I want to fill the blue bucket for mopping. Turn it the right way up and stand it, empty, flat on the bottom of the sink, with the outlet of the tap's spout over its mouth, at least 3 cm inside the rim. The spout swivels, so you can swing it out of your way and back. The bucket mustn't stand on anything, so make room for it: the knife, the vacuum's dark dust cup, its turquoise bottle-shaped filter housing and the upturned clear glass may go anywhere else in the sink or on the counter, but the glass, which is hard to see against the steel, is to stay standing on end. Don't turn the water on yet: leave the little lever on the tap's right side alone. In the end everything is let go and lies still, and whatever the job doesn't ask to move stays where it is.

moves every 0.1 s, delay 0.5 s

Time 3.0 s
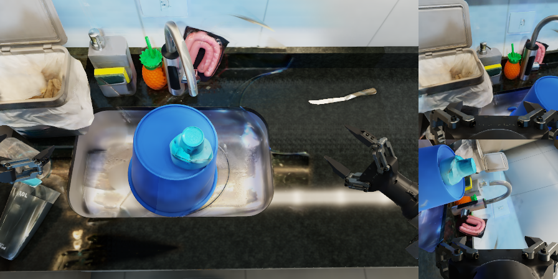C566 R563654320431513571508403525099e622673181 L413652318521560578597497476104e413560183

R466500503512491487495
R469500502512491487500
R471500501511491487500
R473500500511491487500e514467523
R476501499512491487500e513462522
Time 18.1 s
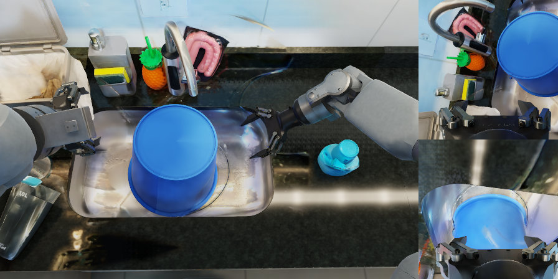C566 R523711340429569484522500402098e596607281 L445647329505582557518555418087e418554204

R488505500 L513499505499509509500
R498501501 L515498507499512512500
Re506504498 L519498507500514514495e504499516
Re507505498 L518498507500513514495e498501517
L520499507499513512494
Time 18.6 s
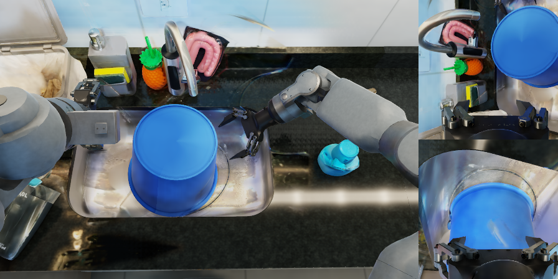C566 R509716341428566479530502405102e590614287 L450647330501583555499555417081e420553209

L519498508500514513500
L518497507501514513500
L519498506501514513500e499501516
L519498507501514513495e493503519
Re507506498 L521499506500514512495
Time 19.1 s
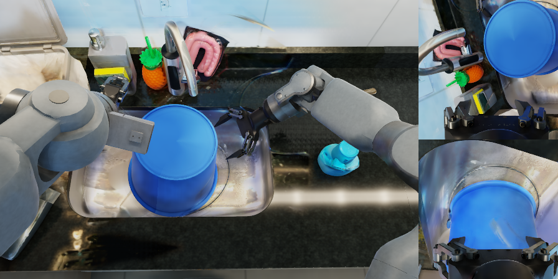C566 R508717342428566478531503405102e590617288 L458646333494583556469552420076e424552215

Re508506498 L521499506501514512494
L520499506501514512500e501502515
L520499505501514512500e495503518
L522500505501514512500
L522500505502514512495
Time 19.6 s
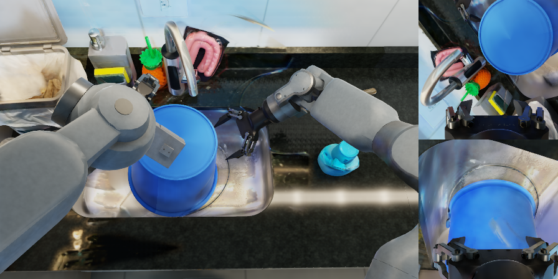C566 R507717341428566478532502405102e590617288 L467645336489579560439542433072e428551221

L521500505502514512495e501503515
L521500504502514512494e495504518
L521502503502514511500
Re505505498 L513501502501509507500
Re506505498 L511502501501507506500e494505514
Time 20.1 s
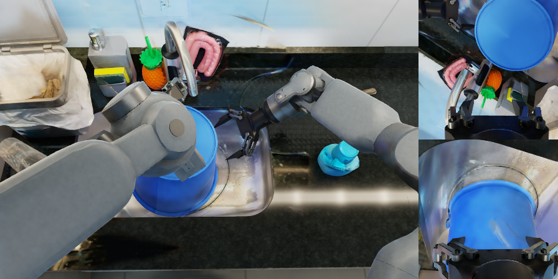C566 R507717341428566478531502405102e591618288 L477644339488574566416528453067e431552227

L512501502502508507500e490506519
L514503501501508506500
L510502500501506505500
L508501501501504504500e493505513
L507501501501504504500e489507517
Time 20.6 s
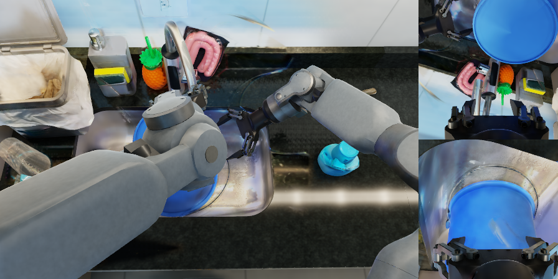C566 R508717341428566478531502405102e592619288 L485643341489569572405513473061e433552232

L507503501500504503500
L507501501501505503500
L507500501501504503500e494505511
L505501499500502502500e493505511
L502502499
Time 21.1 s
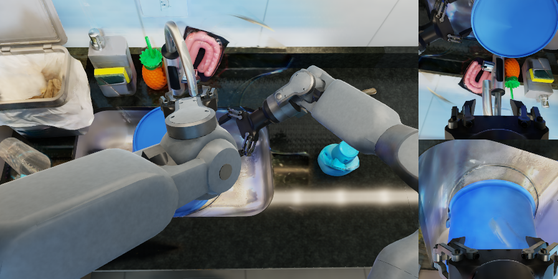C566 R507717341428566478531502405102e592620288 L490643341490566575401504484061e431554238

hold
hold
hold
hold
L498509512
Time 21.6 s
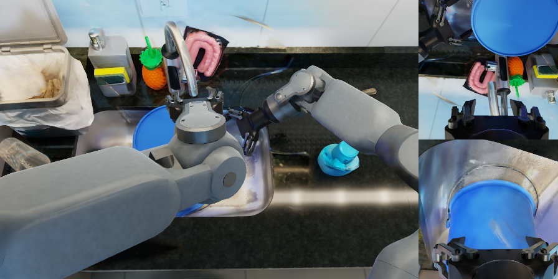C566 R507717341428566478531502405102e592620288 L493644341492564576401500489061e429557244

L496518524
L495518520
L496518519e494514526
L497520524e493518532
L497520518
L492510510
L486505506e483508506
L477505499e474508500
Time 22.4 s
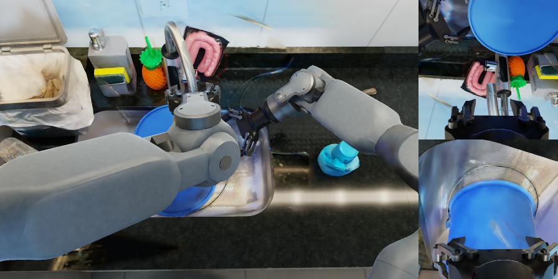C566 R507717341428566478531502405102e593620288 L492649349492564576401500490061e429559249

L475505492
L473502490
L471502492
L470502494
L470501496
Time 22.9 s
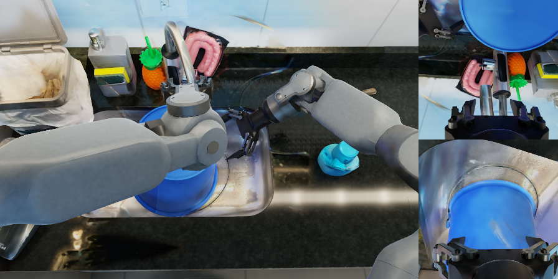C566 R507717341428566478531502405102e593620288 L487655356492564576401500489061e424565257

L470501498
L472501500
L474501501
L475500502e488500486
L488493494e496495484
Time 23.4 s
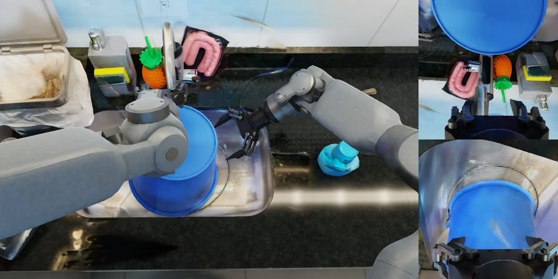C566 R507717341428566478531502405102e593620288 L474655353492564576401500490061e412566252

L501485485
L511480479
L514480478
L509488486
L504496495
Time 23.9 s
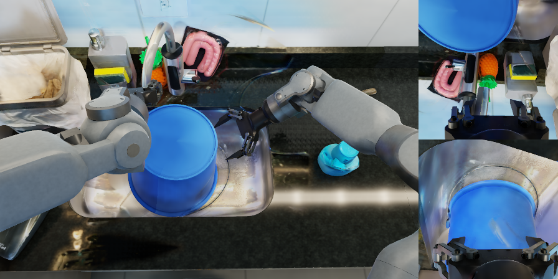C566 R507717341428566478531502405102e593620288 L462655354492565576401500489061e404568246

L500502498
L500502498
L500502498
L500501499
hold
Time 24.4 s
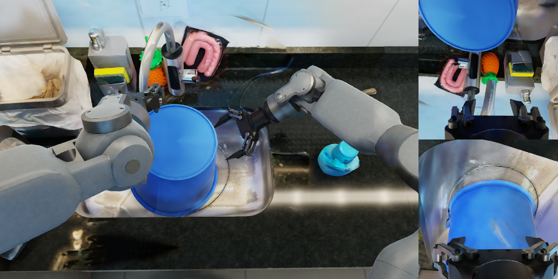C566 R507717341428566478531502405102e593620288 L465647346492564576401500489061e404565239

hold
L501509502504503504500
L503519503508505507500
L502532501508509510500
L500535502509511511500
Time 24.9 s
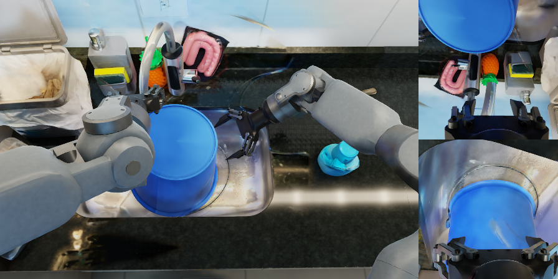C566 R507717341428566478531502405102e593620288 L465648346492564576401500489061e404564240

L494534502508512511505
L492532502506513512505e516498513
L488526503504513512507e513497508
L487523503503513513500
L484519502502513512506
L485517499501514512500
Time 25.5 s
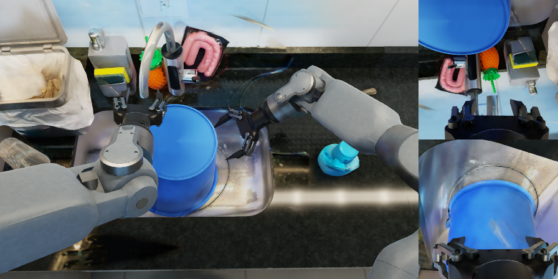C566 R507717341428566478531502405102e593620288 L465657349495549587401487501061e409564245

L484510496500514512506
L485506494499514512500
L485501490498514511506
L485499487497514511500
L484497482495514510507
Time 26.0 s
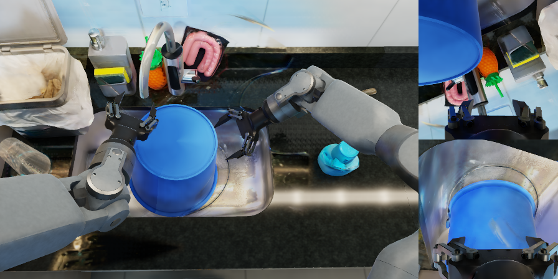C566 R507717341428566478531502405102e593620288 L460668351507542591410464524070e413563247

L484497478493514509505
L483498475492512508507
L483502473490512507505
L488512472487511505508
L489517475486510504506
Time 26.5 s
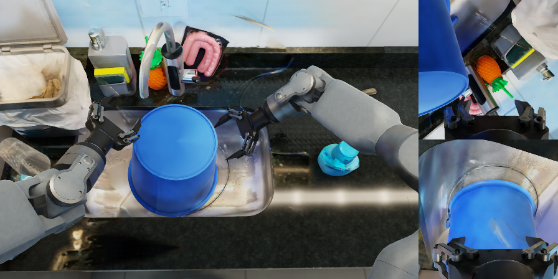C566 R507717341428566478531502405102e593620288 L453670346522548585429448548078e412560237

L494512486492506502500
L496515491492505501505
L501526485488507500500
L499522489490505499500
L501524492491505498500
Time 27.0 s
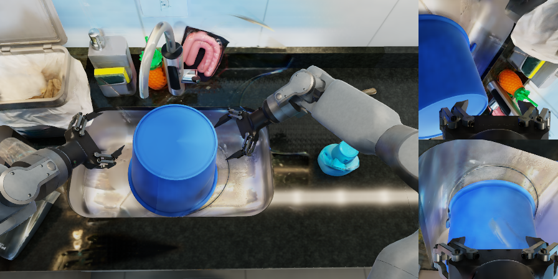C566 R507717341428566478531502405102e593620288 L446674332533566567449453572088e411556222

L504531492489507496500
L504528493490506496500
L502526497491505496507e495512532
L504527498491505495507e494515534
L501528498492504495506
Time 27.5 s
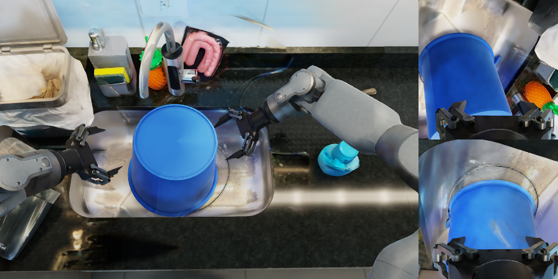C566 R507717341428566478531502405102e593620288 L446684325539577551458466584093e410558227

L501518500495503496500
L500515500496502497500
L501513501496502497500
L500513500496502497500
L500510501498502497500
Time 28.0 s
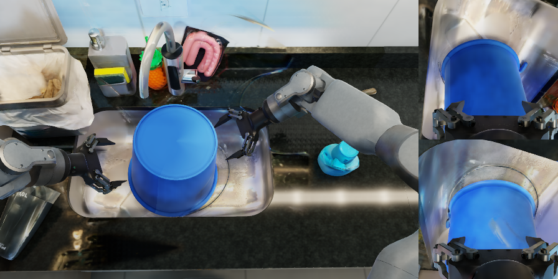C566 R507717341428566478531502405102e593620288 L448698321549581533465484592099e407564242

L500508501498501497500
L501508500498501498500
L501507501498501498500
L501507499498501498500
L500506500
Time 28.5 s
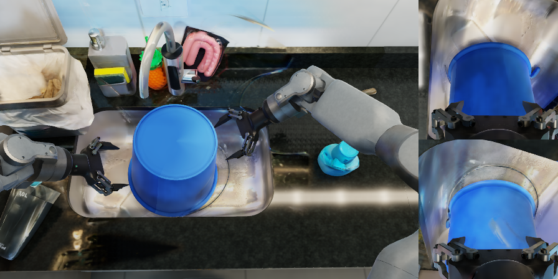C566 R507717341428566478531502405102e593620288 L448705321554580525468493594101e403570250

L500503500
hold
hold
hold
hold
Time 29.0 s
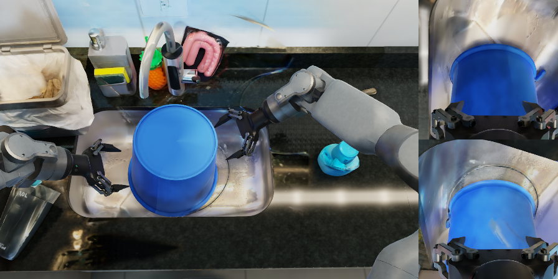C566 R507717341428566478531502405102e592620288 L448709321557579521469497595101e401574254

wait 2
R498506500 L502507502
R495513499 L504514505
R493517498 L504517506
R493515498 L503515505
R496511499 L502511504
R496509499 L503509504
R496507499 L503507504e496507505
R495506498 L503506503e495507504
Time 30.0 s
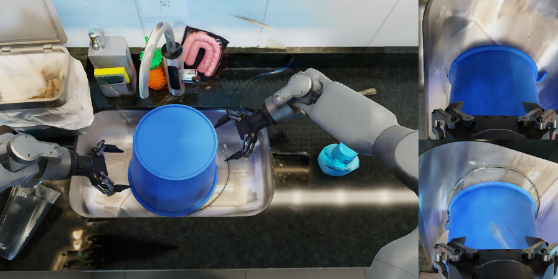C566 R506720341428566478531502405102e592621288 L449713322558579521469497595101e401576257

R496505499 L502504503
R496503498e502506500 L502503503
R496502498e503505499 L503502503
R495499498 L504502502
R495500498 L504501502
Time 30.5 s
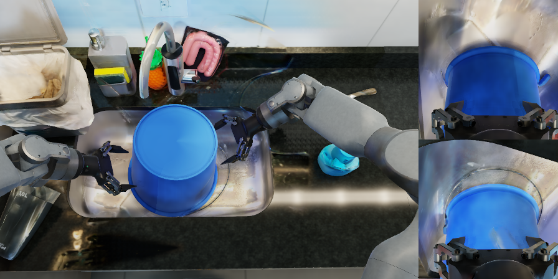C566 R504724341428566478531502405102e590624290 L451718323558579521469497595101e400580261

R497499499 L502501501
R498499500
R498499500
hold
hold
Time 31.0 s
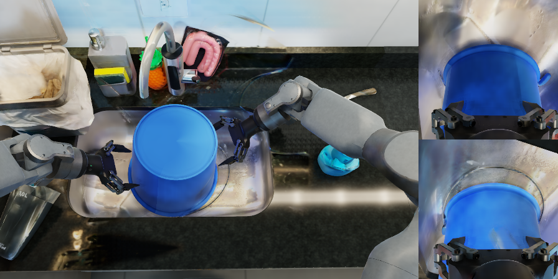C566 R503725340428566478531502405102e590625290 L452719324558579521469497595101e400581263

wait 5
R499500500 L501500500
R498500499 L502500500
R498500499 L502500500
hold
hold
hold
hold
